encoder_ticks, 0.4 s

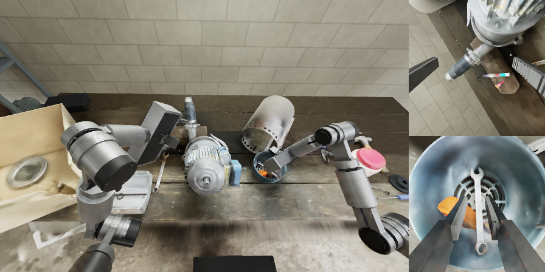R joints 150 -108 -94 -54 -2 103 -13, 507 -95 59, 19 12 -97, 50 -87 -1, 22. L joints -131 -80 111 -125 -31 113 86, 522 282 276, 58 -33 -74, -55 52 -66, 92. Camera 204 208 701, 59 -2 -81, -1 -100 2
3757,817,975,1438,2026,3219,1895,22,559,1136,3314,621,1696,3338,3026,92

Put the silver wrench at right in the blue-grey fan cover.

3772,815,978,1436,2026,3238,1896,21,559,1136,3314,621,1696,3338,3026,92
